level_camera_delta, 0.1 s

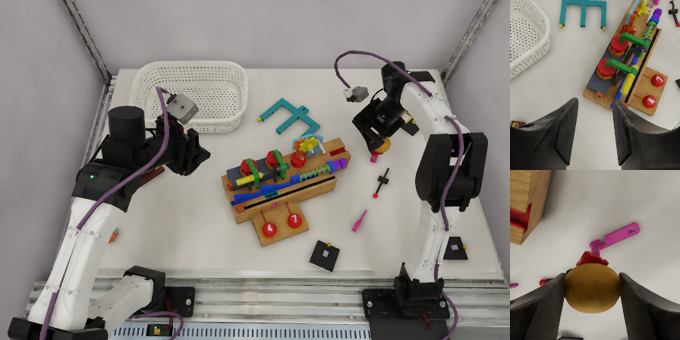R 332 868 598, -17 97 18, 72 0 70, 58. L -123 664 443, 64 42 64, 73 -7 -68, 37. Camera 958, -1 86 50, 100 1 0

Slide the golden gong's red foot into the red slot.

R454492515502489502486 L500500500500500500501
